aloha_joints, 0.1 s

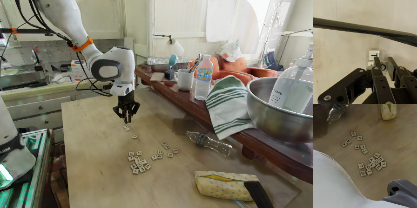R joints 19 8 -12 -145 4 152 86, 457 56 41, -1 0 -100, 99 11 -1, 17. Camera 300 -608 472, 38 81 -45, 91 -42 1
[0.337, 0.137, -0.212, -2.526, 0.078, 2.657, 1.499, 0.20]

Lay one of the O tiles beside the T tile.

[0.399, 0.132, -0.186, -2.567, 0.049, 2.710, 1.624, 0.00]
